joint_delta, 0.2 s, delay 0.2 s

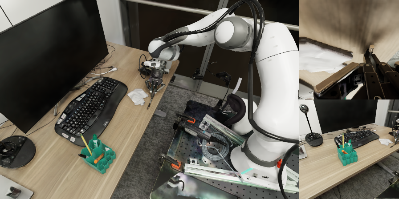R joints -50 58 25 -85 8 113 -136, 562 -194 20, -11 62 -78, -99 -17 1, 8. Camera 257 453 831, 29 -57 -77, -89 -45 0

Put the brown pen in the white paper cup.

R503418485441489544516492
